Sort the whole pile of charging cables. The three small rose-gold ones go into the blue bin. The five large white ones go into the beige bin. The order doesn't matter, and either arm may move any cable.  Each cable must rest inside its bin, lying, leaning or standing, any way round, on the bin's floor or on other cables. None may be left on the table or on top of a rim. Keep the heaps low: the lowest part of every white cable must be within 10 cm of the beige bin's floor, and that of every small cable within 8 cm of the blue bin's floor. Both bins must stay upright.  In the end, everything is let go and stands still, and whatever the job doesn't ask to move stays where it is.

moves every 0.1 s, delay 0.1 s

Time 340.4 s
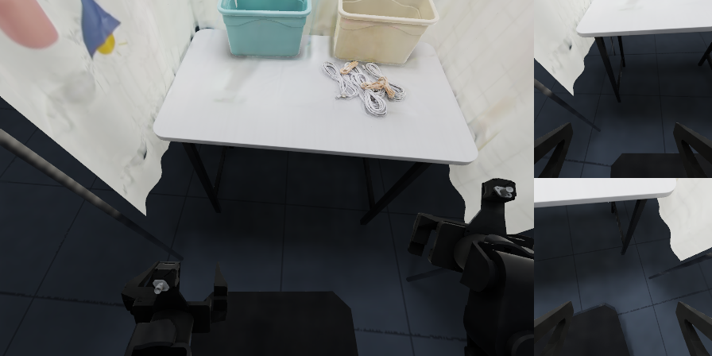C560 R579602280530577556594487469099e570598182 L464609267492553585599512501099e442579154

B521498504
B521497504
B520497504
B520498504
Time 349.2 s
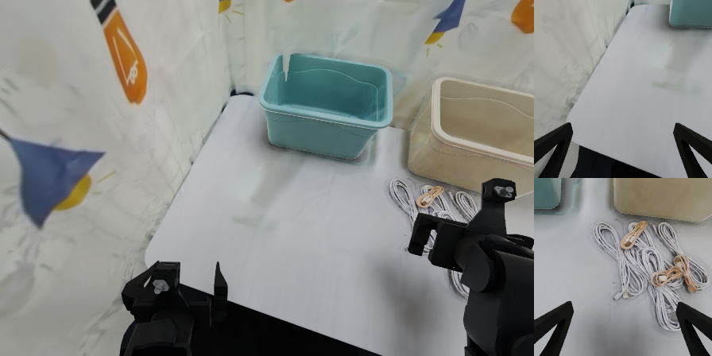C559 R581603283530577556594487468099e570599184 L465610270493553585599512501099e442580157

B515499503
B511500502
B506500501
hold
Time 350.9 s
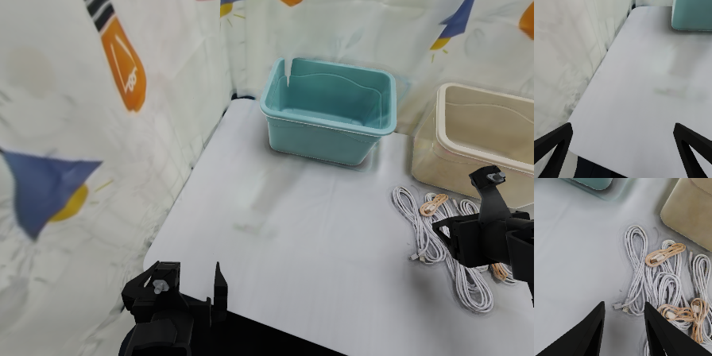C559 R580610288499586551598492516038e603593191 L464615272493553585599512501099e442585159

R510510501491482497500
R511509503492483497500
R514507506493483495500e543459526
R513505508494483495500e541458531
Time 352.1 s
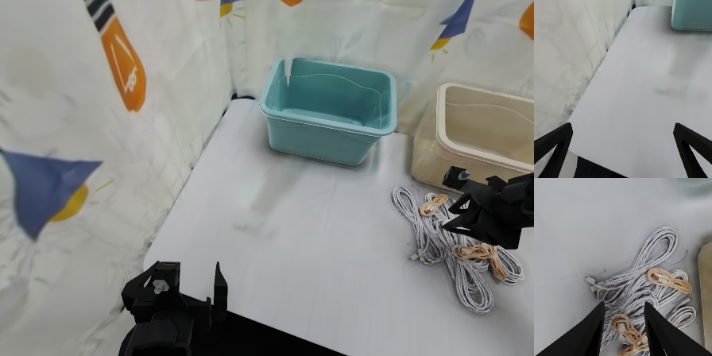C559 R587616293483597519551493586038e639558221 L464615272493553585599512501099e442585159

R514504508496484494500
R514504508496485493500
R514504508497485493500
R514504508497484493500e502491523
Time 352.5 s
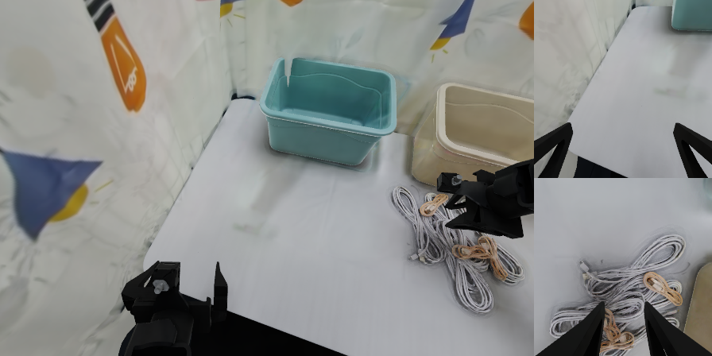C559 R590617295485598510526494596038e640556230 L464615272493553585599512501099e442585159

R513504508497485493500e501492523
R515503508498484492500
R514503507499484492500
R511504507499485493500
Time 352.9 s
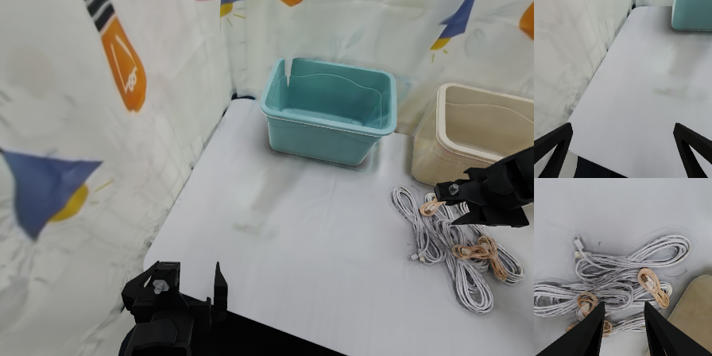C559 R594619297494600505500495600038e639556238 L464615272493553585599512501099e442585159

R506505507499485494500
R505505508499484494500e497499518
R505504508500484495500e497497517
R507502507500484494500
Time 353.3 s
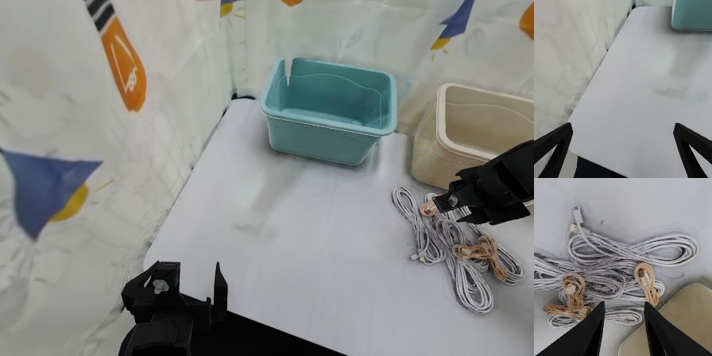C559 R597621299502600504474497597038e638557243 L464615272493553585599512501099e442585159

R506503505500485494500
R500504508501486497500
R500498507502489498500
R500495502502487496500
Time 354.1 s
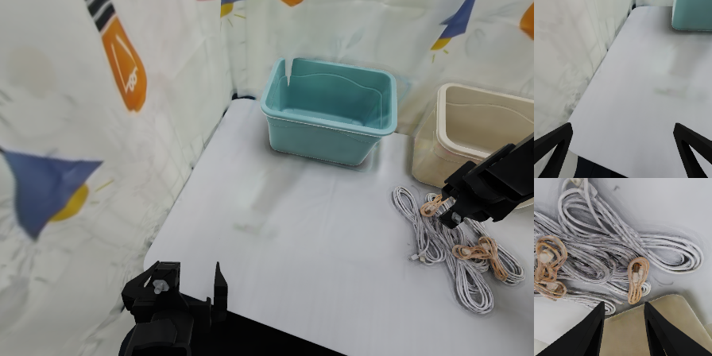C559 R599624304512599509441500581038e638550253 L464615272493553585599512501099e442585159

R502498497
R502498498
R502498498
R503498498
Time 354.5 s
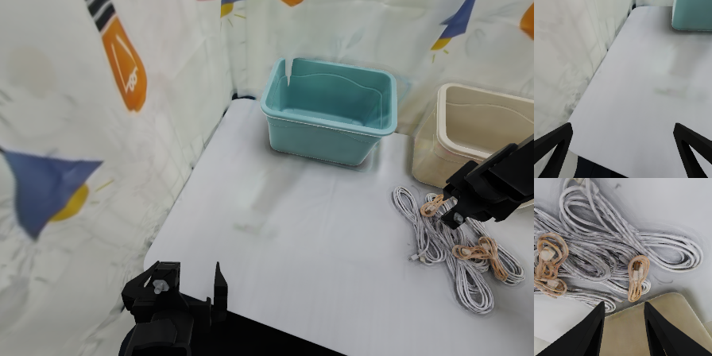C559 R600623304513599510441500581038e638549252 L464615272493553585599512501099e442585159

R502499498
hold
hold
hold
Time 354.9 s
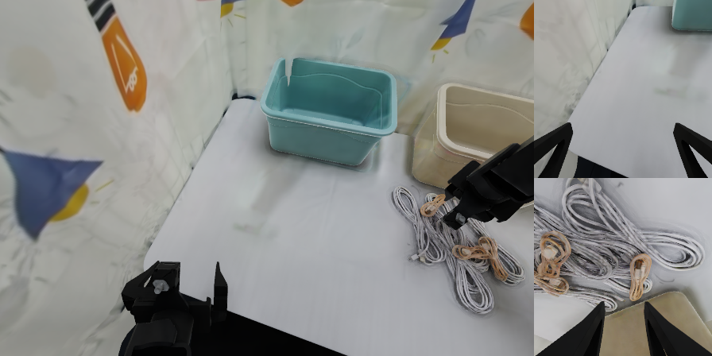C559 R600623303513599510441500581038e638548252 L464615272493553585599512501099e442585159

R503504507503500495500
R505508514506501491500
R501516515506501491500
R497522517506502491500e489515517
R500523513505502493500e491507517
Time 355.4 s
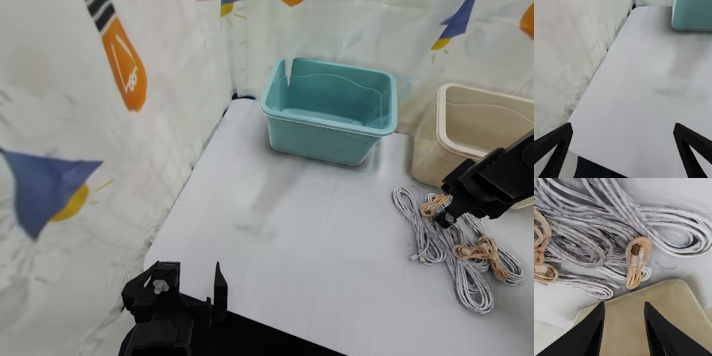C559 R603625307525595518440500580038e637552253 L464615272493553585599512501099e442585159

R505523508501501494500
R502515504
R497515503
R498516502e497498510
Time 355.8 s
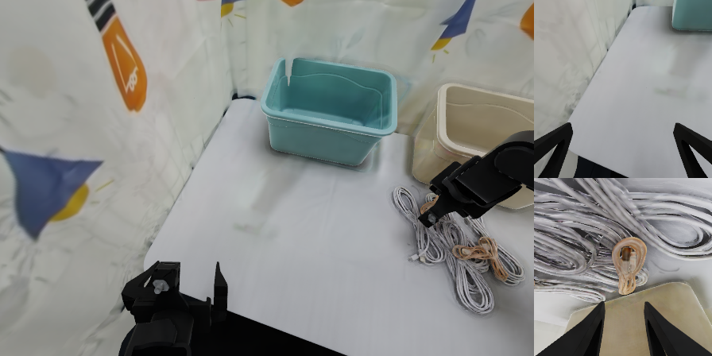C559 R604631312533592524442500582038e634554257 L464615272493553585599512501099e442585159

R498517500e496497511
R502510501
R503508503
R501507504
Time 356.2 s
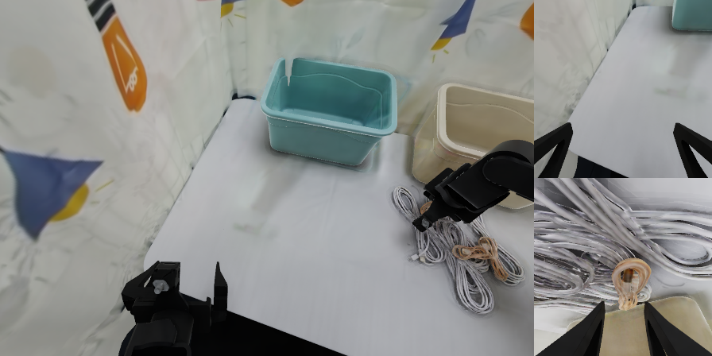C559 R603636311532592523442500581038e634554260 L464615272493553585599512501099e442585159

R500509503
R498511503
R497512502e496501509
R497510501e496499508
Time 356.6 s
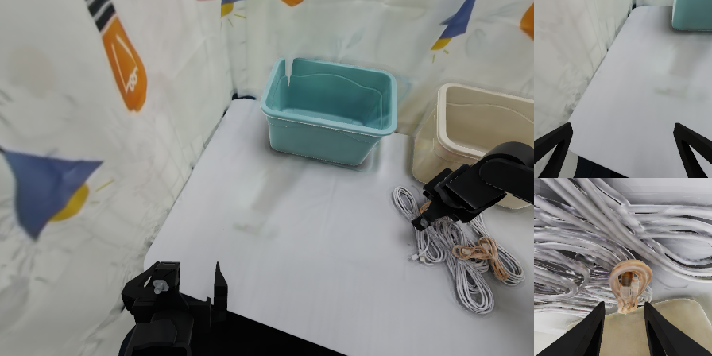C559 R604638312532592523442500582038e633554260 L464615272493553585599512501099e442585159

R500504502
R500502504
R500502503
R500502503
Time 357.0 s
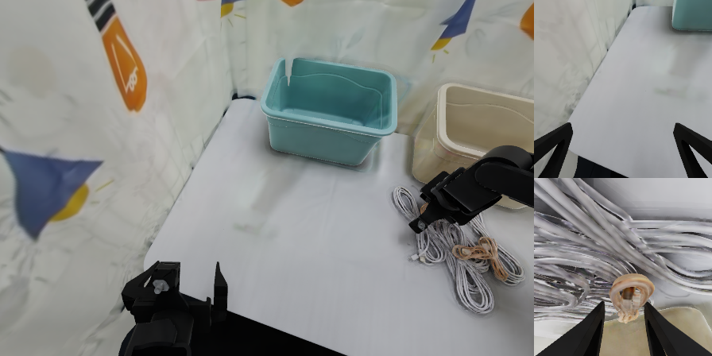C559 R604640311532592523442500582038e633554261 L464615272493553585599512501099e442585159

R500502503
R499501503
R498500502
R498500502
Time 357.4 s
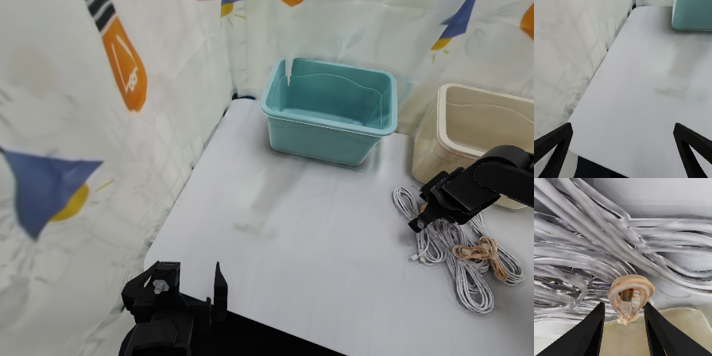C559 R604640312532592522443500582038e633554262 L464615272493553585599512501099e442585159

hold
hold
hold
hold
R500500500500500500462
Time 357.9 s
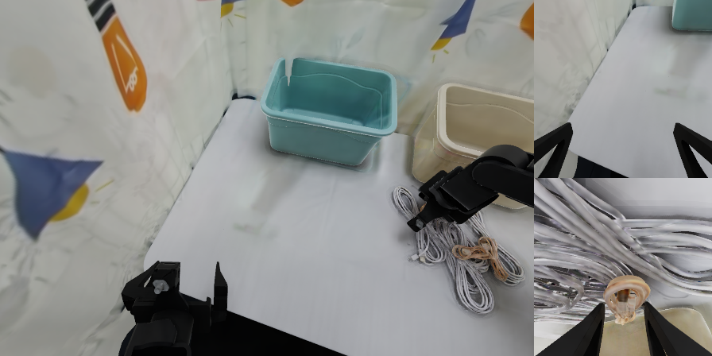C559 R603640312532592523443500582038e633554262 L464615272493553585599512501099e442585159

R500500500500500500462
R500500499500500500478
R500501498500500500486
R500501498500500500486
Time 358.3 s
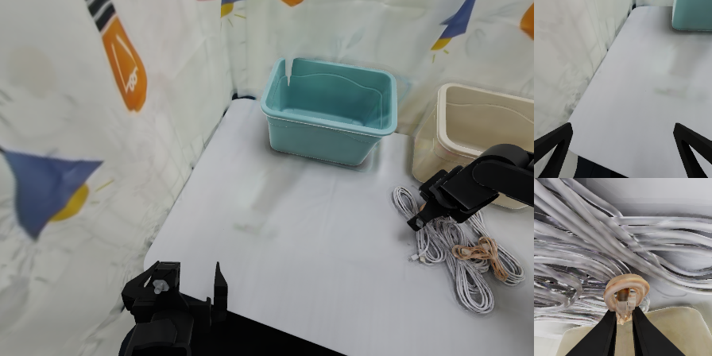C559 R603640312532592523443500582014e633554262 L464615272493553585599512501099e442585159

R500500499500500500486
R499488495
R497476491500499500490
R495468490500500503490
R500463491499503504490
R503463492497508507490
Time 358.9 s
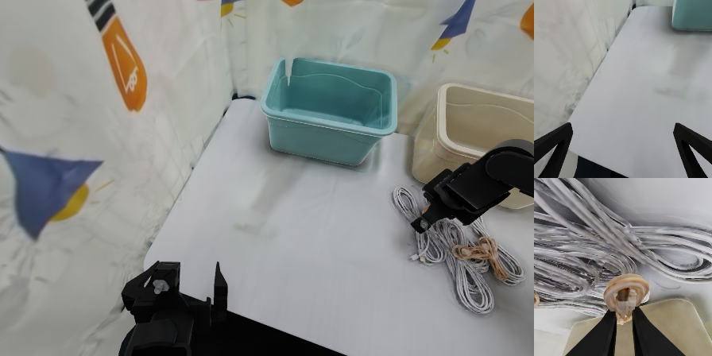C559 R601633308531593519444502582014e634551260 L464615272493553585599512501099e442585159

R501463494497511510490e511470492
R504461499498511510490e512465493
R508460497497511508490
R506478495498507504490
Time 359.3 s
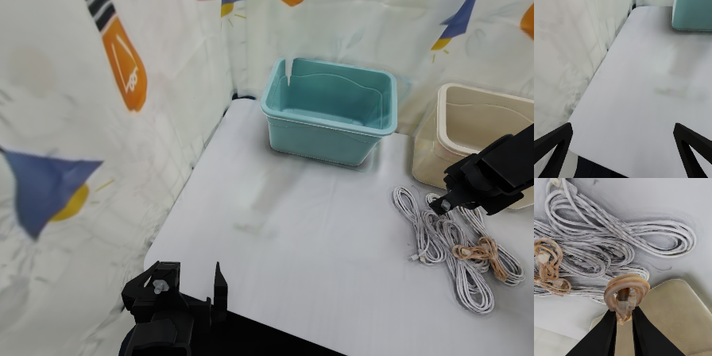C559 R599619305516598508457500590014e638542257 L464615272493553585599512501099e442585159

R508492501
R504498499
R503498499
R504497499
R503497499
R503497499
R503498500
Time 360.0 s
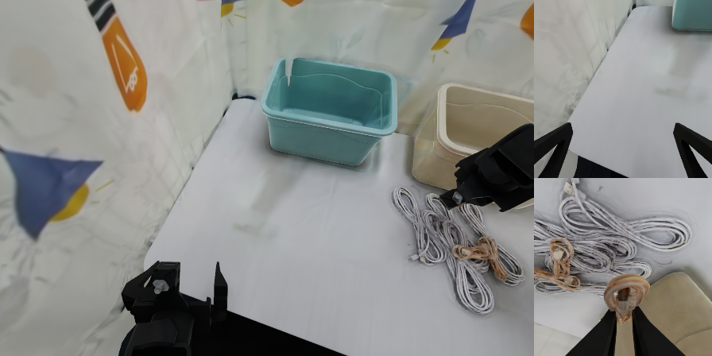C559 R600616304515599507460500592014e639539256 L464615272493553585599512501099e442585159

R502498500
hold
hold
hold
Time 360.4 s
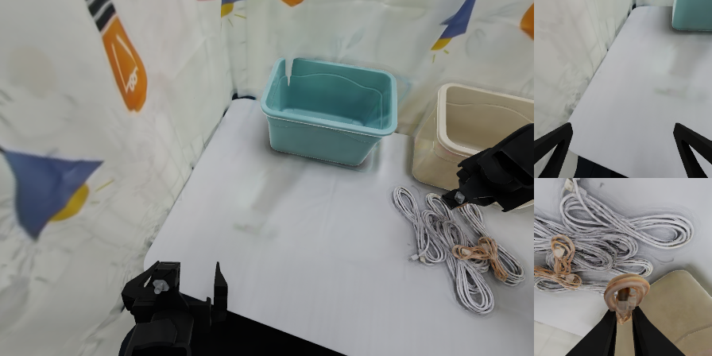C559 R601616304516599507461500592014e640538255 L464615272493553585599512501099e442585159

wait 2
R498481503501501500490
R496463505502502500490
R495449515505502499490
R490448517504502499490
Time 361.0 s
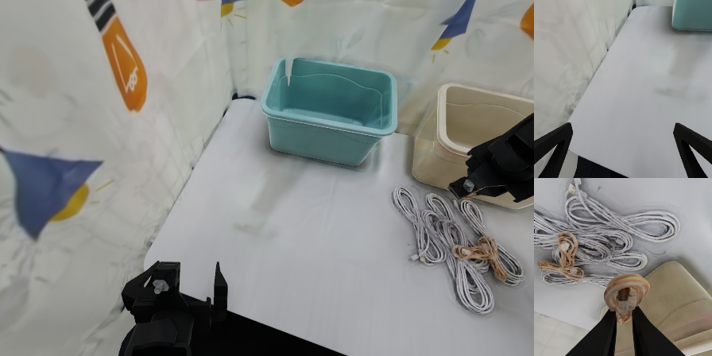C559 R600608305515599507463499593014e640535255 L464615272493553585599512501099e442585159

R481458529504502498490
R474467538504503499490
R469486539503501500490e481485543
R474496536502501499490e480486540
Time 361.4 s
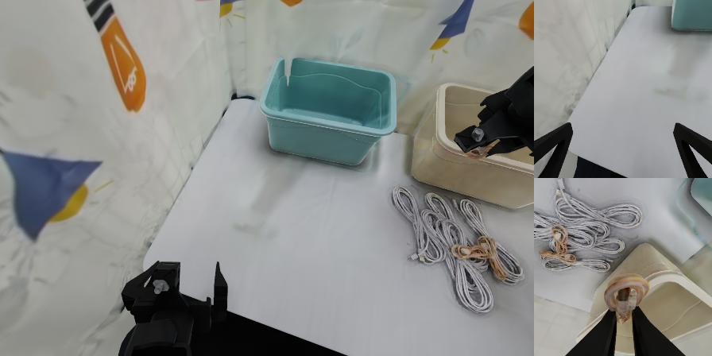C559 R593589317517598512469494595014e637526264 L464615272493553585599512501099e442585159

R480498531501502498490
R485501522
R484503522500501500490
R481503528501502499490e479487530
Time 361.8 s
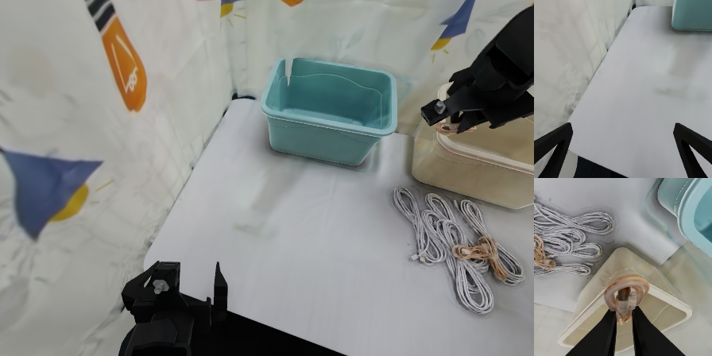C559 R586588327519597514470492595014e631523276 L464615272493553585599512501099e442585159

R474502535502502499490e472484537
R484498525
R485502523501502500490
R482503528
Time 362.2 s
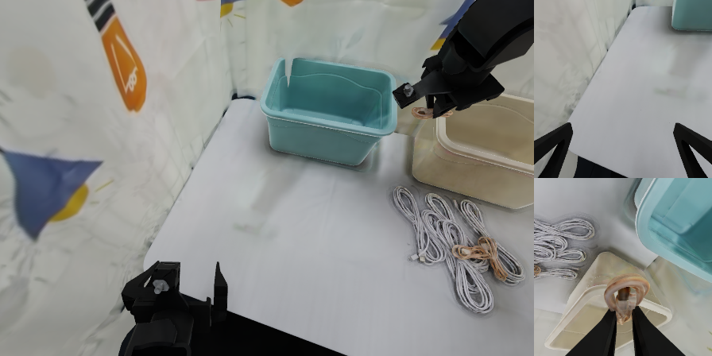C559 R579588337520597516473490596014e623519286 L464615272492553585599512501099e442585159

R476504535501502499490e468489532
R480503525e473485525
R486499525502501497490
R484503528502503498490
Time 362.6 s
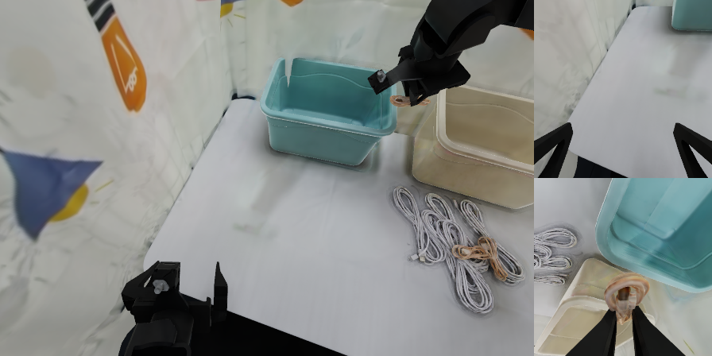C559 R572589347521596516475489596014e614516295 L464615272492553585599512501099e442585159

R477503534502503499490
R479503523
R483506522501502499490e473497518
R482509527e468499520
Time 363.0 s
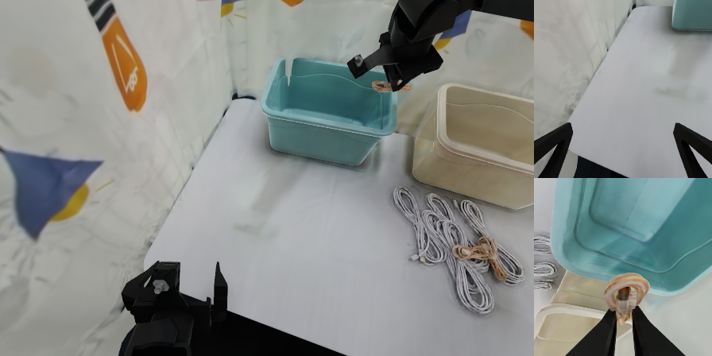C559 R566589356523596518477487596014e606516301 L464615272493553585599512501099e442585159

R479508533501502497490
R481505523
R488518515
R492532512500501500490
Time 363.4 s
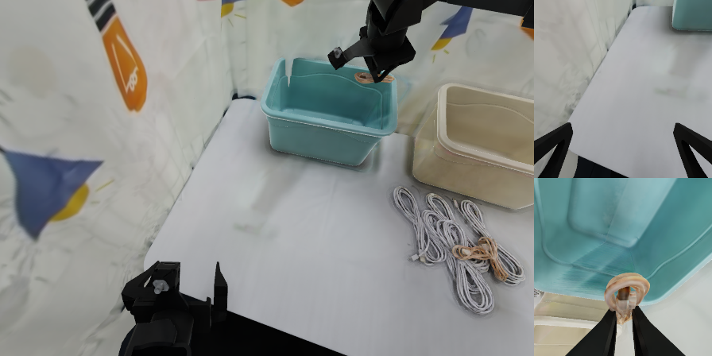C559 R559591367525595520479485597014e594517308 L464615272492553585599512501099e442585159

R490542510499502500490
R487529504
R490526501
R494531502
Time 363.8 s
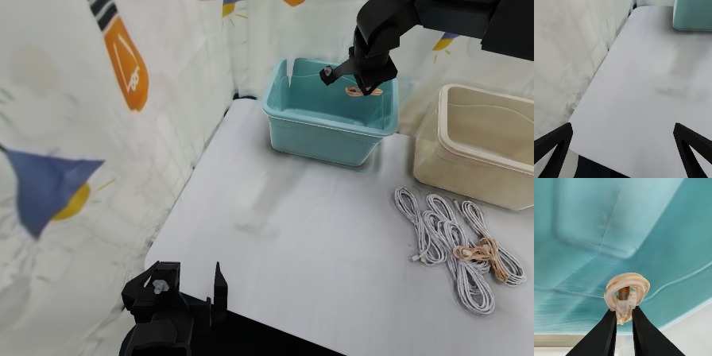C559 R558603370526595520480485597014e589524310 L464615272493553585599512501099e442585159

R495542498
R492535494
R492532496
R494533502
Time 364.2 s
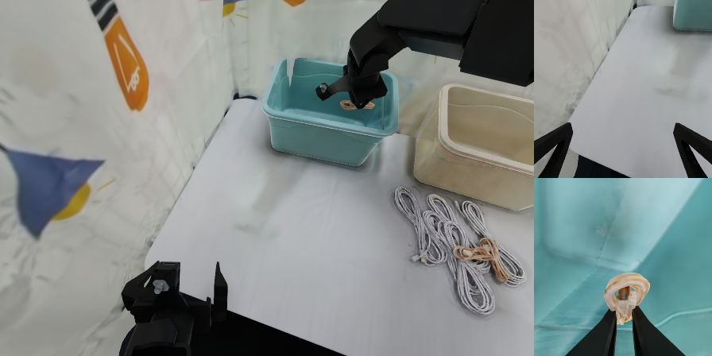C559 R558614370525595520481485597014e586530311 L464615272493553585599512501099e442585159

R494539499
R495536493e488525501
R496529494e490522500
R494524498
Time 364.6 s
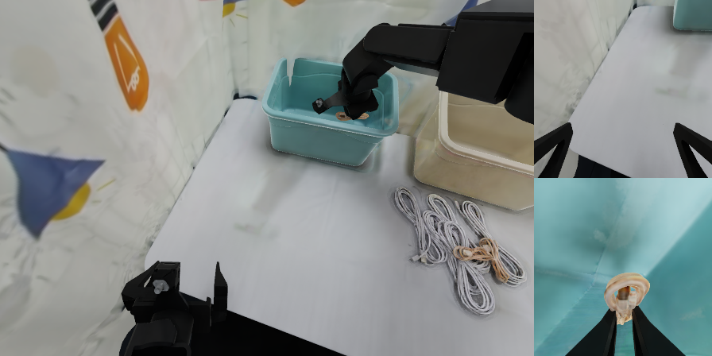C559 R559626370526594520480485597014e582536312 L464615272493553585599512501099e442585159

R493521500
R492520498
R493518496
R494516496
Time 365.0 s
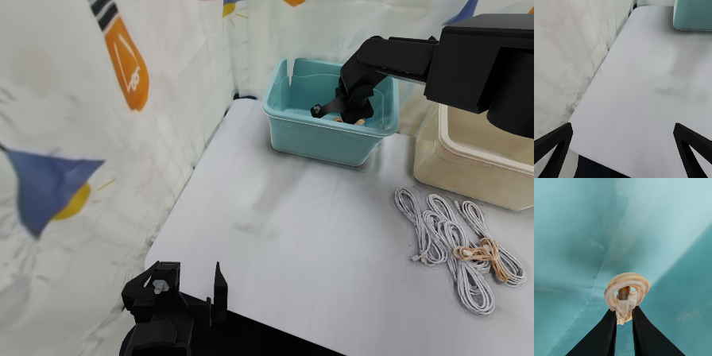C559 R558631371525595520481484597014e580540312 L464615272493553585599512501099e442585159

R494514497
R494515496
R494515496
R495515495
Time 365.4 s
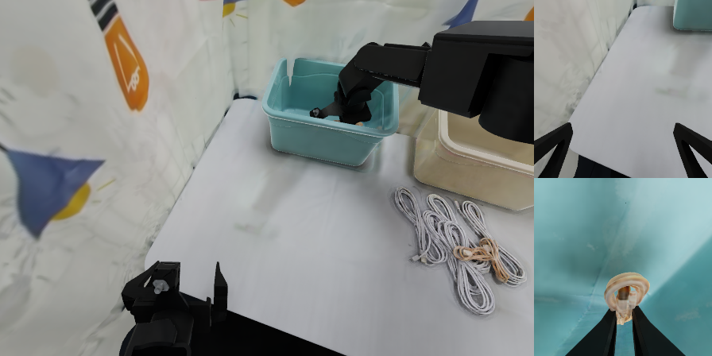C559 R558634371524595520482484597014e578542312 L464615272493553585599512501099e442585159

R494512496
R494509496499500500518
R493507497499499500518
R493507496499499500515
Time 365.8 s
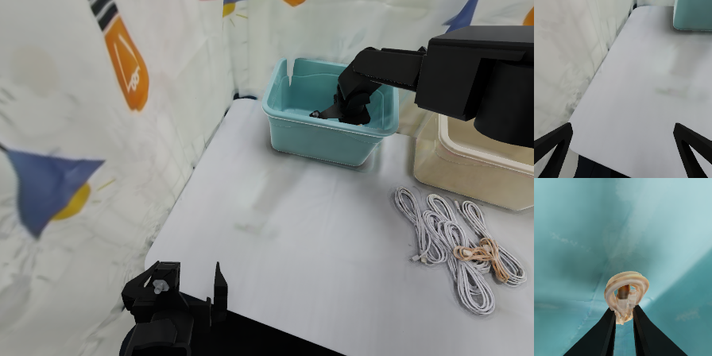C559 R558636371524595520482484597022e577543312 L464615272493553585599512501099e442585159

R494507496
R493507496
R494506497
R498503498
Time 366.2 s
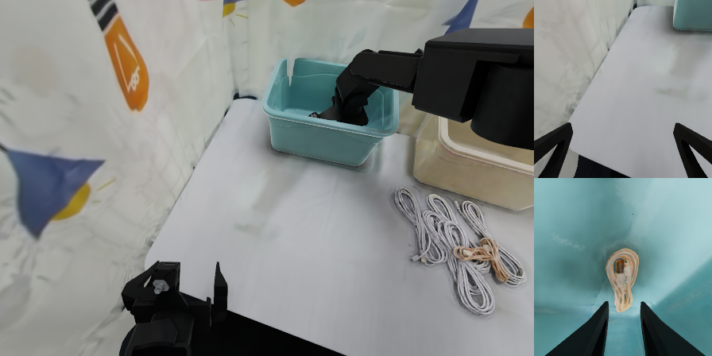C559 R557637370524595520481485597030e576544312 L464615272493553585599512501099e442585159

hold
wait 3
R501482500
R500463500
R497444503
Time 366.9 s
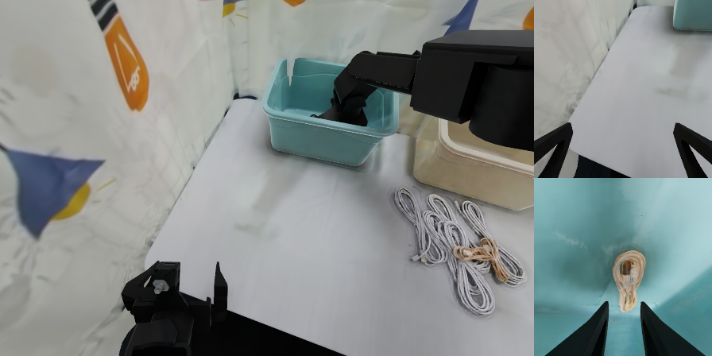C559 R557636368527595518481487597030e577543312 L464615272493553585599512501099e442585159

R498430509503499503500
R497430508503499503500
R496435502502499502500
R503442490501499502515e531477488
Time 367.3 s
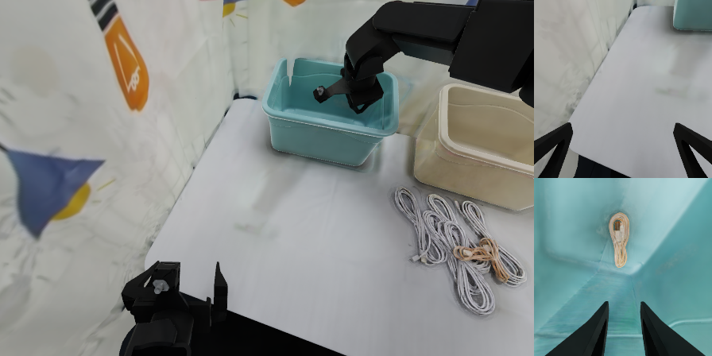C559 R558616369527595518482487598030e585532311 L464615272493553585599512501099e442585159

R510444481501499503515e540476482
R515463474500500505508
R518476473501499503500
R515487468499499504500
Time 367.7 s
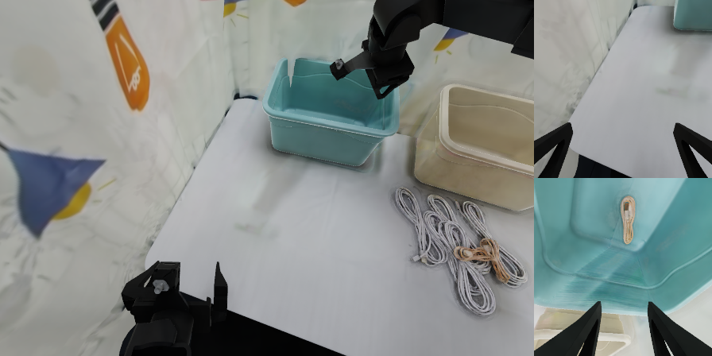C559 R563596362524596517485487598044e600524305 L464615272493553585599512501099e442585159

R507491478499498503500
R509493478499499502500e518484486
R512493472499500503500e522482482
R520489467499499502500
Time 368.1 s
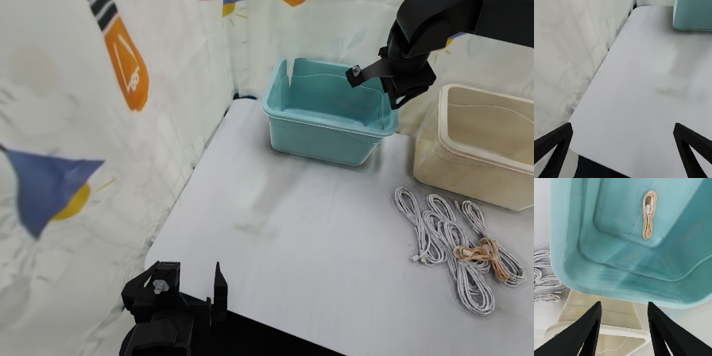C559 R567595352521597514486489598044e609521299 L464615272492553585599512501099e442585159

R515492478
R511496478500500502500
R512497473499500503500
R518498465498500503500e525490473
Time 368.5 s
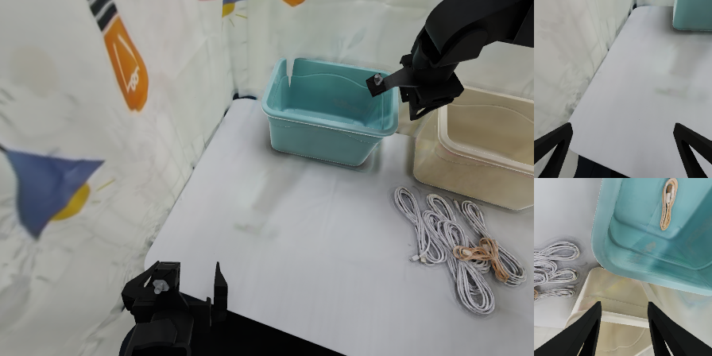C559 R573594344519597513488489599044e617519293 L464615272493553585599512501099e442585159

R514498477e517489481
R511498477500499501500
R511499474500499503500
R518502466499500504500
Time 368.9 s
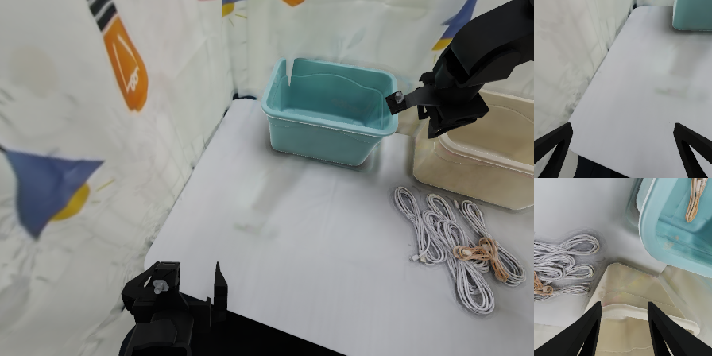C559 R580596333517598510489492599044e624517284 L464615272492553585599512501099e442585159

R513502477
R510506476498500502500
R510509474499499503500
R516512467498501504500
